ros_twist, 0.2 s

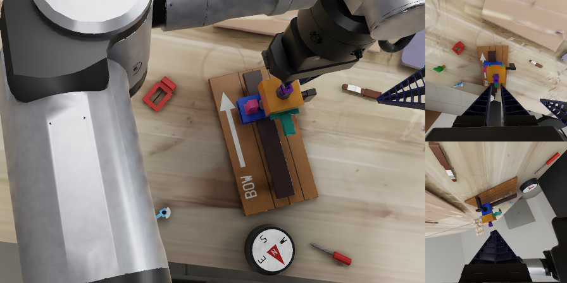R 335 -90 164, -22 80 -56, -96 -6 29, 0. L 343 46 174, -6 3 -100, 34 -94 -5, 23. Camera 126 220 847, 17 -10 -98, 9 -99 12

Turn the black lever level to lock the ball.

right_twist: {linear: {x: -0.002, y: 0.012, z: -0.069}, angular: {x: -0.09, y: 1.19, z: -0.83}}
right_gripper: {position: 0.000}
left_twist: {linear: {x: 0.000, y: 0.000, z: 0.000}, angular: {x: 0.00, y: 0.00, z: 0.00}}
left_gripper: {position: 0.022}
